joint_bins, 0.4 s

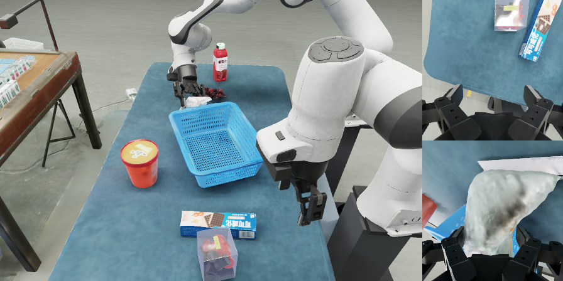R joints 2 45 -11 -91 53 101 -38, 613 -153 77, -22 73 -64, -72 -57 -40, 70. L joints 18 -26 14 -149 7 123 -36, 333 458 263, 0 0 -100, 30 -96 0, 85. Camera 474 871 765, 5 -76 -64, -100 -7 1

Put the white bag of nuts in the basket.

132 93 127 116 121 116 148 211 128 128 128 128 128 128 128 255
